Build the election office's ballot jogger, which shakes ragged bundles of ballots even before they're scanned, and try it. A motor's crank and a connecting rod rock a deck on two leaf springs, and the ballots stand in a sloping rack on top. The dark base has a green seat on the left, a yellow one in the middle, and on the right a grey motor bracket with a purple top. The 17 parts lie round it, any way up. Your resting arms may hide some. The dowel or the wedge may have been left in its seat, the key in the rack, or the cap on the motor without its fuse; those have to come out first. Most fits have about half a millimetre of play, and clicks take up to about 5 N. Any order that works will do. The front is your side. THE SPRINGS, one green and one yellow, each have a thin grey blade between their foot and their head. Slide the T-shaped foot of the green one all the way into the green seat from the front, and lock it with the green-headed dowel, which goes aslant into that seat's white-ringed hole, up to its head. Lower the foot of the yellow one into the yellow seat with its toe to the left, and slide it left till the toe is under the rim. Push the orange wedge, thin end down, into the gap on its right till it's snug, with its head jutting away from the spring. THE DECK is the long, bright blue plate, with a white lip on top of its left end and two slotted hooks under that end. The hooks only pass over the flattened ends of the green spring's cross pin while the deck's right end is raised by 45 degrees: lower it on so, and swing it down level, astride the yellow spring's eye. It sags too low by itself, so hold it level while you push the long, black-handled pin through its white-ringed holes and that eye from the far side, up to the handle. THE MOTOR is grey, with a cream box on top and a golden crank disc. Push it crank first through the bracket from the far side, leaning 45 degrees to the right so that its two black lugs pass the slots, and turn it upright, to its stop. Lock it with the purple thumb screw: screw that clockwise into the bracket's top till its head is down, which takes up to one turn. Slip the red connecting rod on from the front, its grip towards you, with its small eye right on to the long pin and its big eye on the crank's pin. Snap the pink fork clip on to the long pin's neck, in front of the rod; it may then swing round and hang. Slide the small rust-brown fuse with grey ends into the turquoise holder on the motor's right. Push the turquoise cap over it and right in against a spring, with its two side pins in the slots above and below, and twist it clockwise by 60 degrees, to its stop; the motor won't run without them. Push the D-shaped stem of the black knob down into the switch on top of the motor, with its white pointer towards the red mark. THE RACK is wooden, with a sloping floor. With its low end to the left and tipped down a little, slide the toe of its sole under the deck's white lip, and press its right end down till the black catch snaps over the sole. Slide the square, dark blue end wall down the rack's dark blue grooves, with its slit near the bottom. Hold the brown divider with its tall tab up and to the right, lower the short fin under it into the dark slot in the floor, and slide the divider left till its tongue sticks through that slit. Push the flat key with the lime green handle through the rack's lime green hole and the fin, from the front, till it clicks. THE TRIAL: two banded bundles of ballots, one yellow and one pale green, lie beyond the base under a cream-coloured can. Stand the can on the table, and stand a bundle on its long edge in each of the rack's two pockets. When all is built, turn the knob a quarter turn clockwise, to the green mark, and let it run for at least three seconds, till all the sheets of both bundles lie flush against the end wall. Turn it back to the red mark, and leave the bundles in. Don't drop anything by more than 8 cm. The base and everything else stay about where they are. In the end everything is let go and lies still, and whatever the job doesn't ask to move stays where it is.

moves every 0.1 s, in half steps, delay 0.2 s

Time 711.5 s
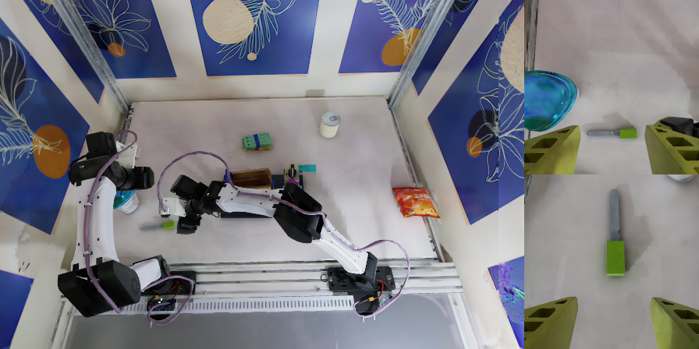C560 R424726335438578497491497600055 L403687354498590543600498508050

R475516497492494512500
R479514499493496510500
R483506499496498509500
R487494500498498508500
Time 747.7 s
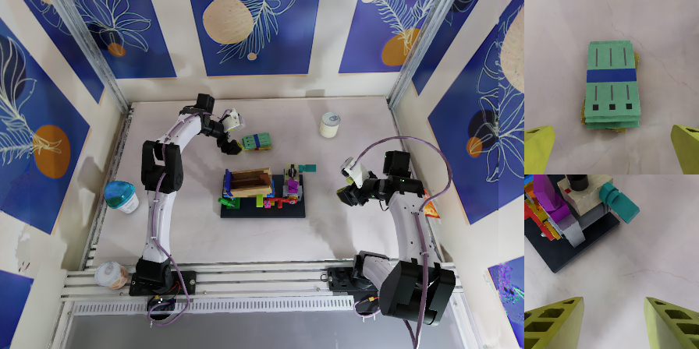C560 R557703354452575546567497574045 L476722418572568513519499402091

R480496504507500514500
R482492505508500515500
R482492505508500515500
R482492505509500513500
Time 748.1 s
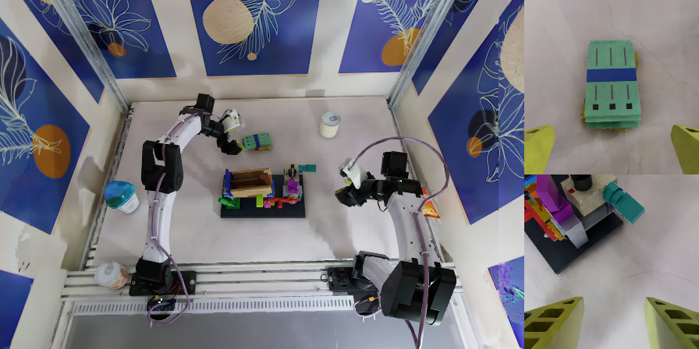C560 R556703354451575545566498575045 L476723418572568513519499402091

R482492505509498513500
R485488504507498512500
R487484505508498511500
R489486504506498507500
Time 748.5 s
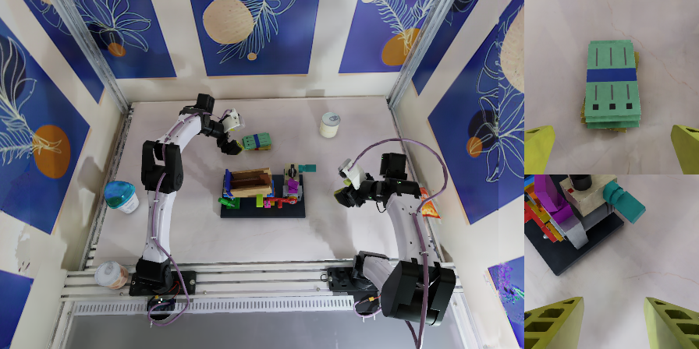C560 R556704354450574546567499574045 L476723418572568513519499402091

R495492502
R498498499
hold
hold
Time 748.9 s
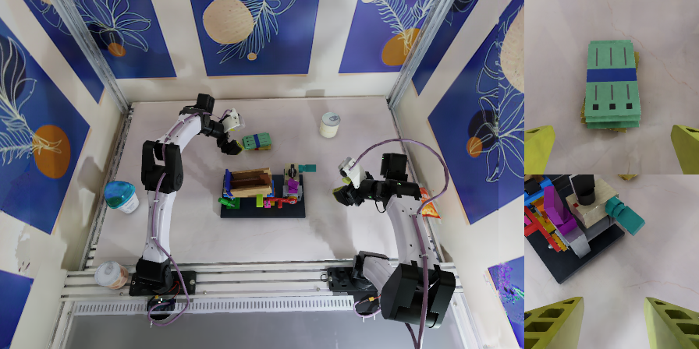C560 R554702354447570548567499575045 L476723418572568513519499402091

R501504498
R501504498
R501504498
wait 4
L502504501501498503500
L505508504500496504500
L510514507500494504500
L517518510500494504500
L521522512501494503500
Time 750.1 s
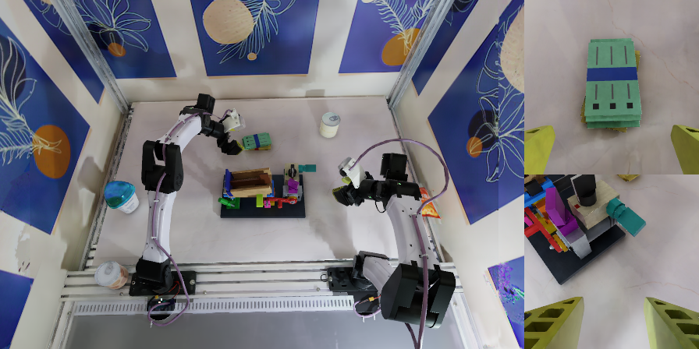C560 R554702354447570548566499575045 L476723418571569513519499402091

L521524512
L515516514
L514510513
L512508512
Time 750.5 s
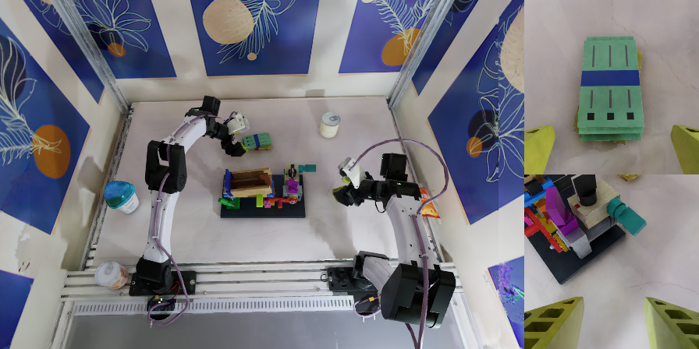C560 R554702354447570548566500575045 L479727419569571513521498402091

L514506513
L515506511
L514508509503500499500
L511506510
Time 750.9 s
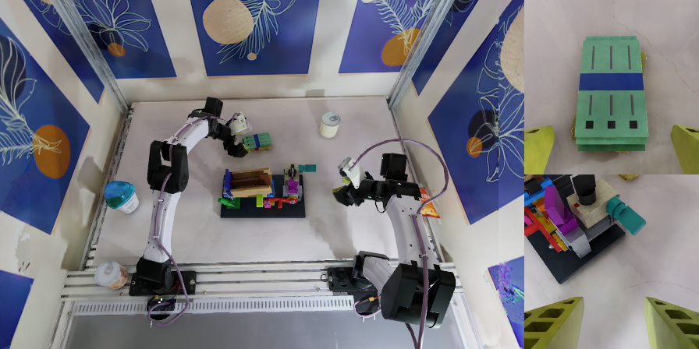C560 R554702354447570548566499575045 L481729419569571514521498402091

L506502510
L505498509
L503496508
L503496508
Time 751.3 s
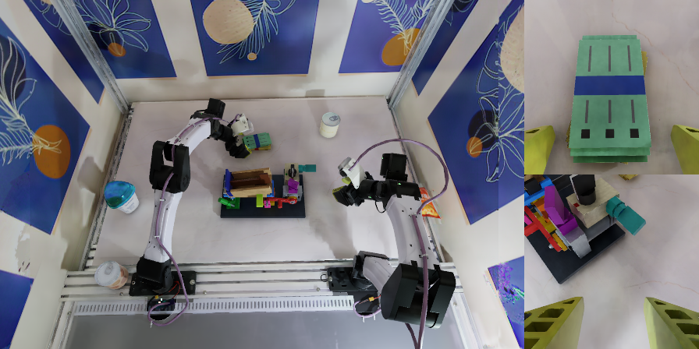C560 R554702354447570548567499575045 L482730419569571513521498402091

L503496508
L503496508
L504496506
L502496505
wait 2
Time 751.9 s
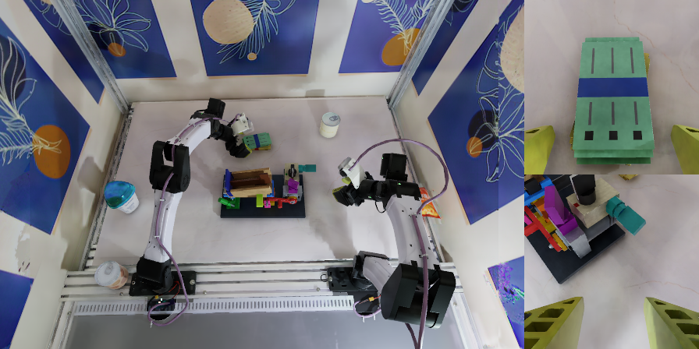C560 R554702354447570548567499575045 L482730420569571514521499402091

hold
L500500500500500500460
L500500500500500500460
L500500500500500500460
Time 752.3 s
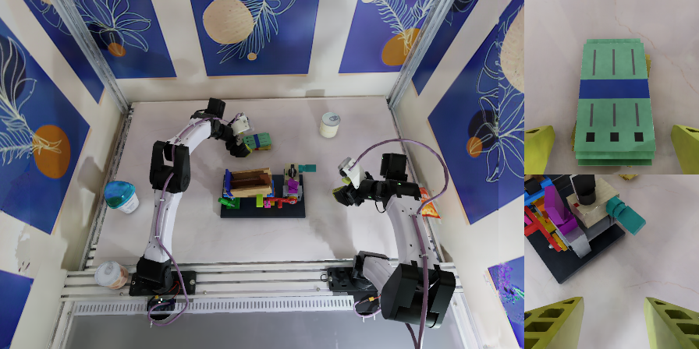C560 R554702354447570548567499575045 L482730420569570515521499402082

L500500500500500500460
L500500500500500500460
L500500500500500500460
hold
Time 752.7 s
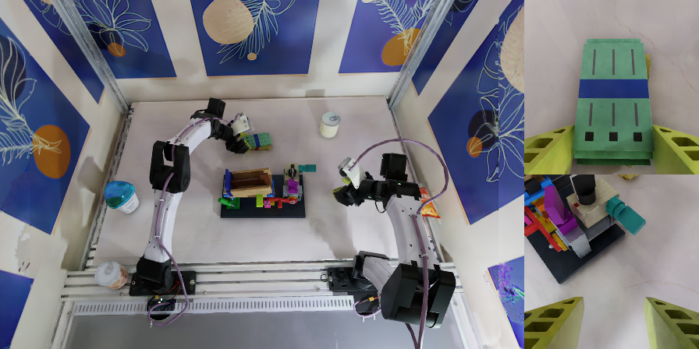C560 R554702354447570548567499575045 L482730420569570515521499402055

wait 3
R502490486495498502500 L499492497497500501490
R503480470488498503500 L498486495
R511442463488498503500 L501466494502502501490
R515400467494498504500 L502448492505506498490
R510368485 L507418486519512498490
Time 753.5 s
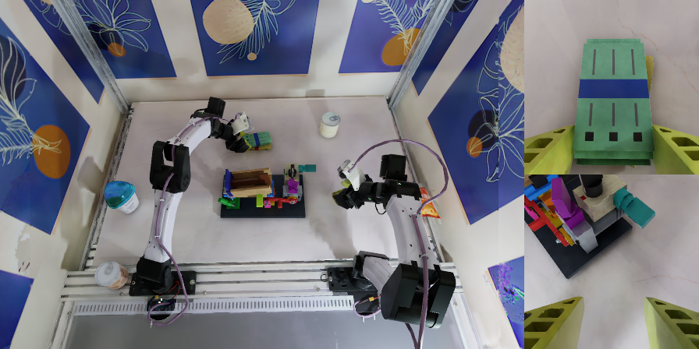C560 R554703351446573543566504575045 L482729421569571515522500402055

R495366491501498503500 L511388481536516495490
R464376501500492504500 L515364463549522495490
R441386512498490504500 L518342453561526493490
R418396514496484503500 L520334454568528492490
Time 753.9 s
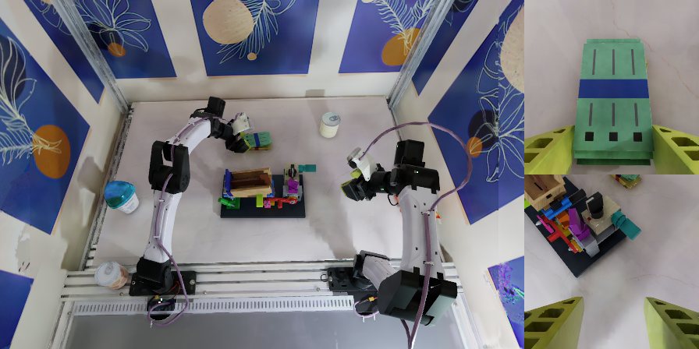C560 R556685351448573545566502575045 L483726419569571515519503402055

R414400519495486502500 L520344454568528492490
R414402519495488502500 L515360450565526493490
R414402519495488502500 L512372446563526494490
R414402519496488503500 L513374444562526496490
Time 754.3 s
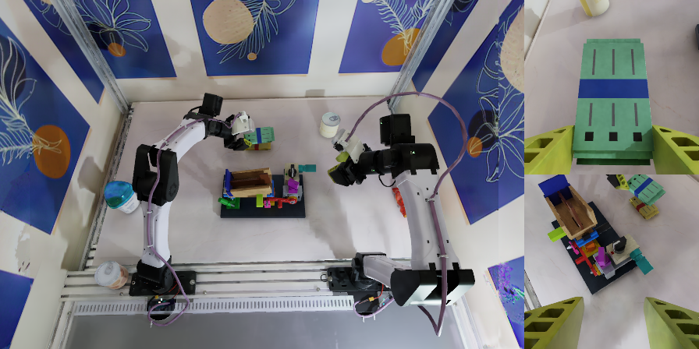C560 R541668353441572536554502584045 L485708410573564524508527404055

R414402519496488503500 L513368444564526495490
R413412525498490504500 L514364442565524493490
R411422533500492504500 L512366442567522494490
R418458536501496503500 L513376444568522492490
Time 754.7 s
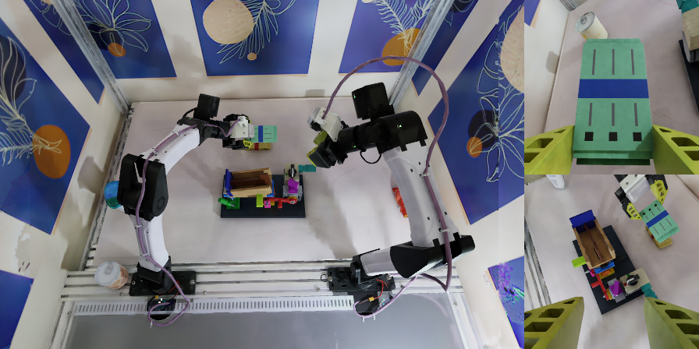C560 R525653357435571528543503590045 L488694402577557530498548412055

R424484539504500502500 L512388446568520492490
R452498530 L507416461554516494490
R462502533507506503500 L507426457555514495490
R462502537513506506500 L507428452558514494490
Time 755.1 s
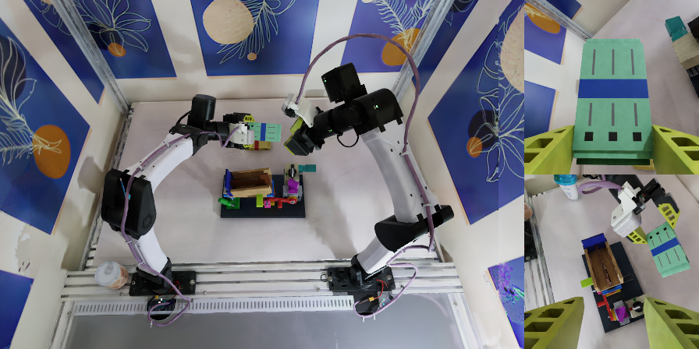C560 R511649360434572521536506593045 L490680394581547535492569428055

R466504530510504507500 L508426437563516494490
R472508522506502505500 L508414437571516491490
R483494523508504506500 L507408439573514491490
R489488523511504505500 L504410440573512491490
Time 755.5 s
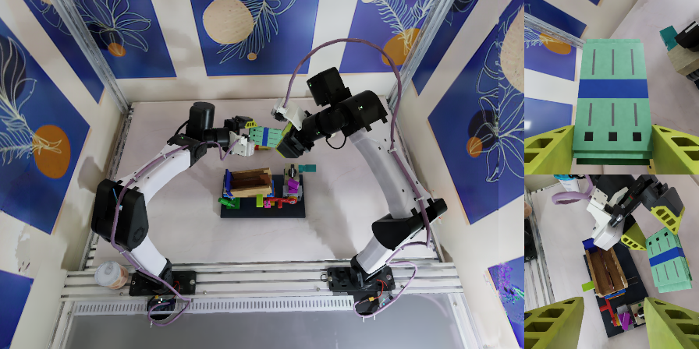C560 R506653360435574519535507593045 L492677387584539537487581443055

R489484523511504505500 L505414443571510490490
R491486523511504505500 L503420446565508489490
R491484523510504507500 L499430455556506489490
R491484523510504507500 L496436463549504490490
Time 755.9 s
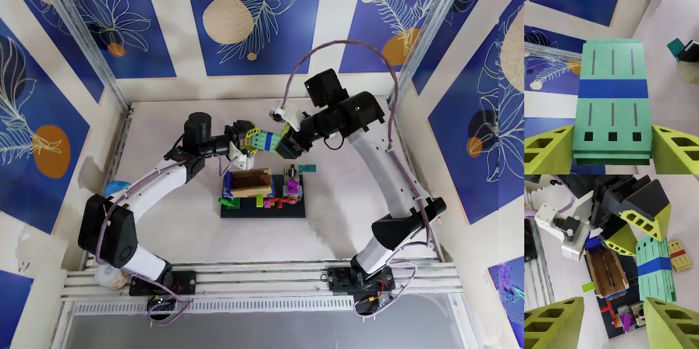C560 R505654360435574519535508593045 L495670378588527538486593467055

R492486521508504506500 L494442466544502492490
R495490515507504503500 L494448466539500492490
R498494510 L493452468535500492490
R500498504 L491456472532498493490
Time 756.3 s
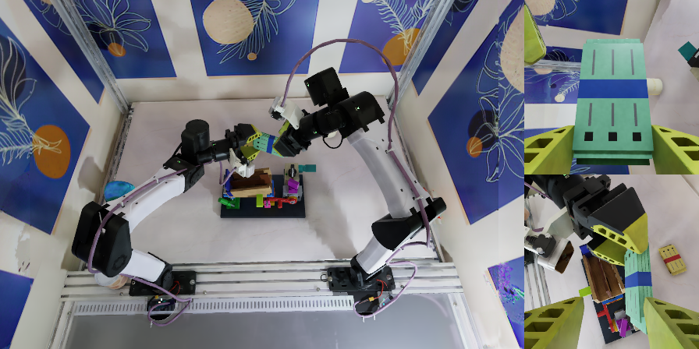C560 R504652362434572522536505593045 L496666373590519538487598482055

L488460474527498495490
L489466472522498495490
L489470472520500494490
L488472479518498495490
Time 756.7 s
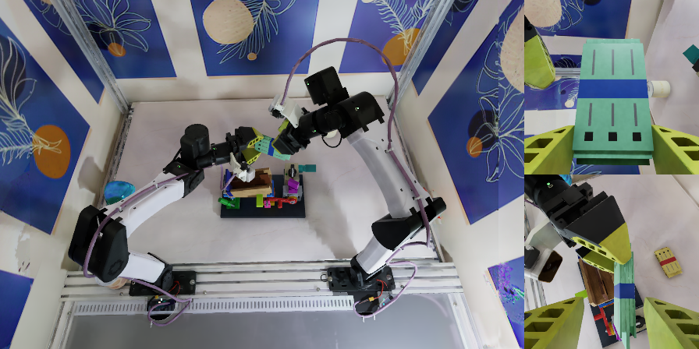C560 R504652364434571524537504593045 L497665370591515538488599489055

L488472483516498494490
L486470487516496494490
R499498497 L486470487516496494490
R499496497 L486470487516496494490
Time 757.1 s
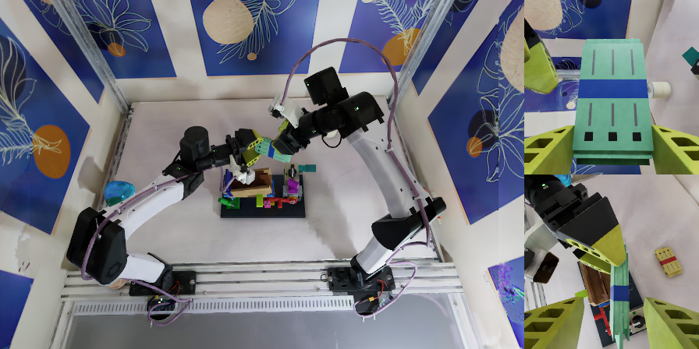C560 R504652364434571524537504593045 L497665368592515537488599490055

R501498498 L489468486516498494490
R501496498 L490468489515498496490
R501496498 L494478495511498496490
L498494499
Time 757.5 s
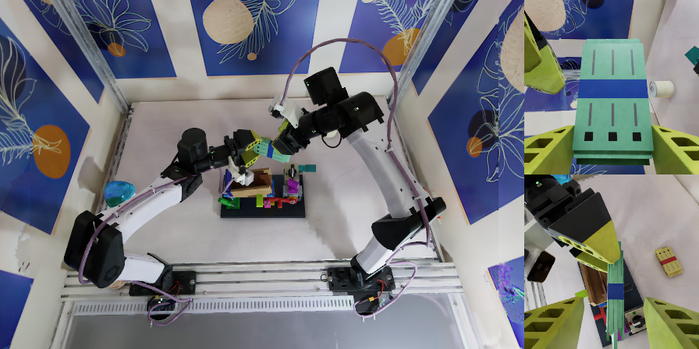C560 R504652364434571524537504593045 L496663367592512538489599494055

L499506502
L501508503
L501506503
L501506503
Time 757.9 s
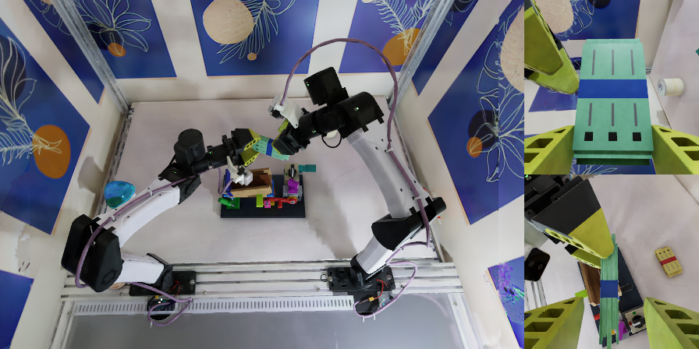C560 R504652364434571524537504593045 L495660366592509539491600498055

L501504503
L502504501
L502504501
L502504501
L502504501
L499504502
L499504502
L499504502
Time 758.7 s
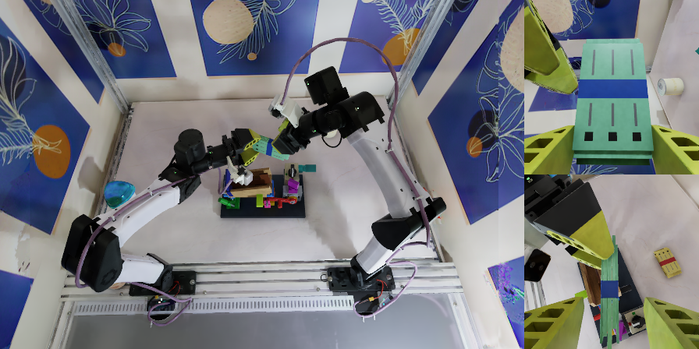C560 R504652364434571524537504593045 L495660366591509539491600498055

L501504503
R496502503502500501500 L499504502
R492504507 L500504500
R484508510505500503500
R476514513506500501500
R472522518506500501500
R474524518505502503500
R477524520505502503500
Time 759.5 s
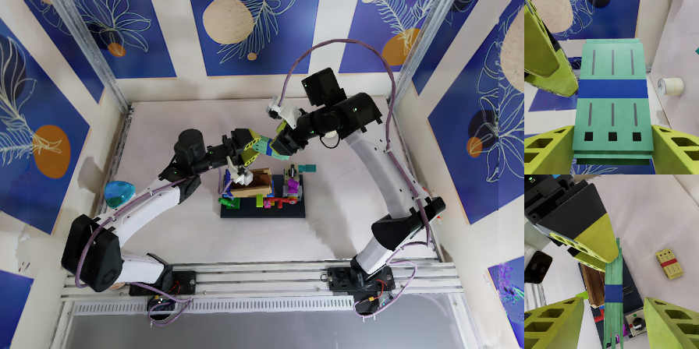C560 R502653363434571523536503593045 L495660366591509539491600498055

R480522519
R481516517505502503500
R484514515
R485514513
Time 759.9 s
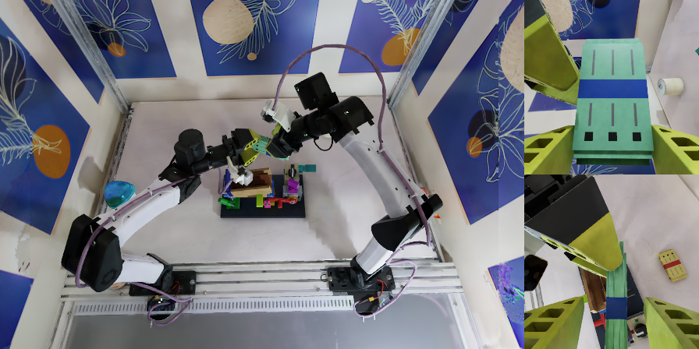C560 R500656364434572523536503593045 L495660366591509539491600498055

R487516514502502501500
R490514513
R490510511
R492510512
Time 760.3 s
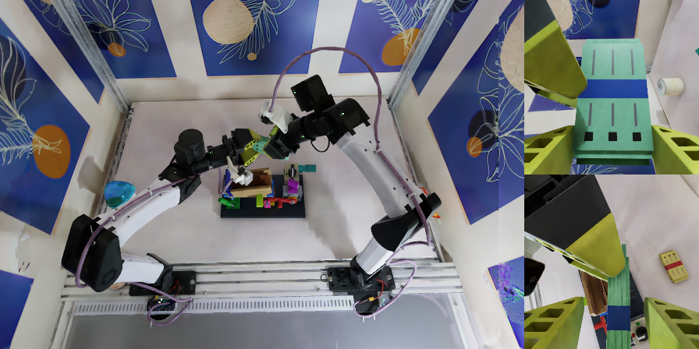C560 R498657364434572523536503593045 L495660366591509539491600498055

R492510512
R492510512
R492510512
R495508511
R496502509
R497500505
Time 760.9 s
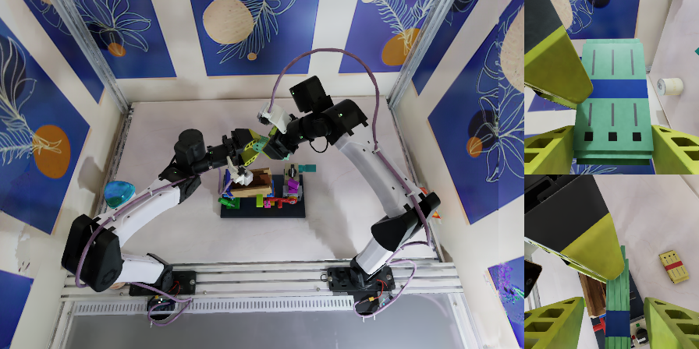C560 R498659364434572523536503593045 L495660366591509539491600498055

hold
hold
hold
hold
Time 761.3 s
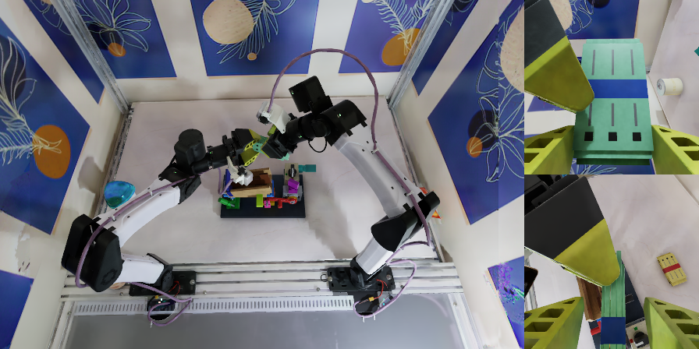C560 R497659365434571525537502593045 L495661366591510539491600498055

R501502498498500499460
R501502498498500499460
R501502498498500499476
R503502499500500500484
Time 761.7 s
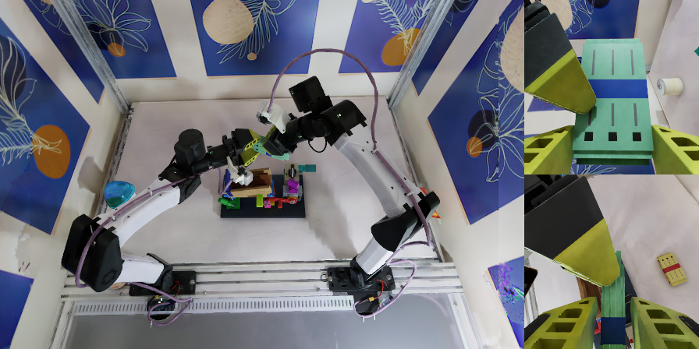C560 R497659365434571524537502593020 L495661366591510539491600498055

R503502499500500500484
R503502499500500500484
hold
hold
hold
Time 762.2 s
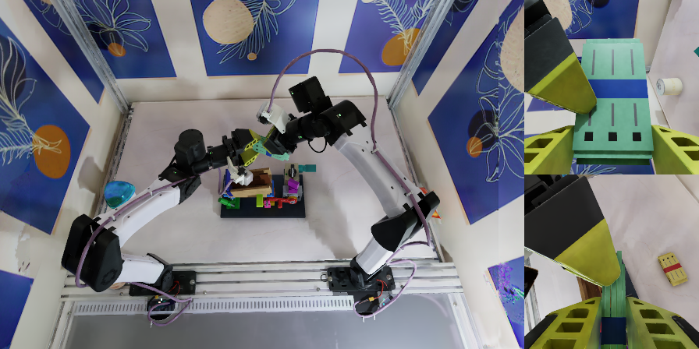C560 R497659365434571524537503593016 L495661366591510539490600497055

hold
hold
L501498503500500500520
L502498501500500500520
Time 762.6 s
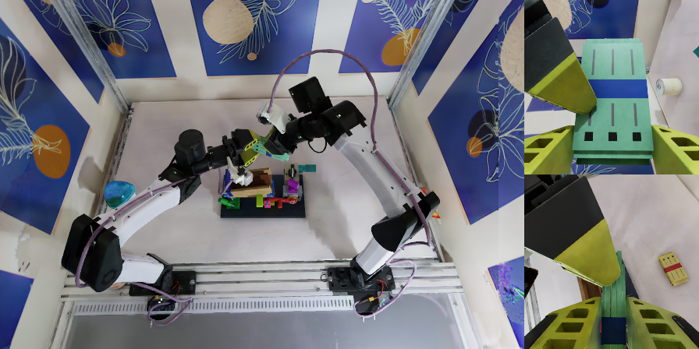C560 R497659365434571524537503593016 L495661366591510539490599497055

L497498501500500500518
R500494500 L493500501
R500492500 L479500492499502502500
R500492500 L467500485499504502500
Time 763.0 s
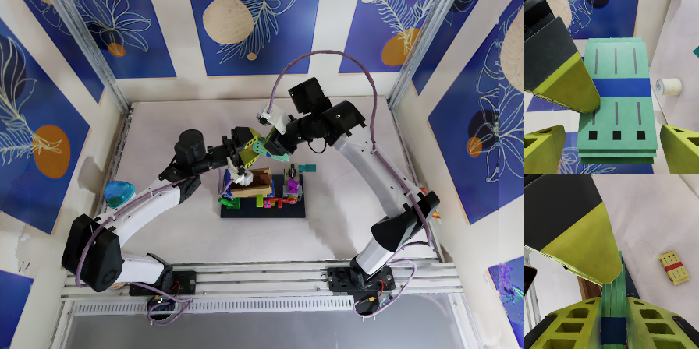C560 R497660365434571524537503593016 L495661366591510539490599497074

R500492500 L458500478
R500492500 L459494469
R500492500 L466490468502506501500
R500492500 L472492471502506501500
R500492500 L474498475
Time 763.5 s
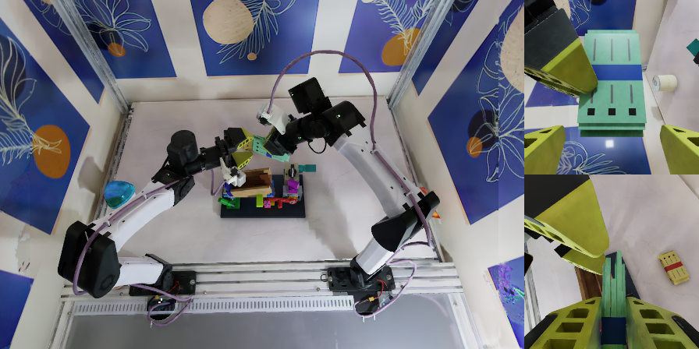C560 R497660365434571524537503593016 L490661366591511540490599496074

R500494500 L481502480
R500494500 L484500482
R500494500 L481498484504502502500
R500494500 L478496485
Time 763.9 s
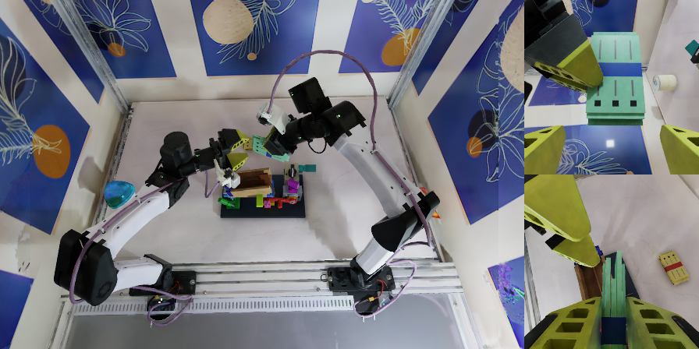C560 R497660365434571524537503593016 L487660364591510540491599496074

R498496499 L478494485504500500500
L485496484
L492498485
L493498486
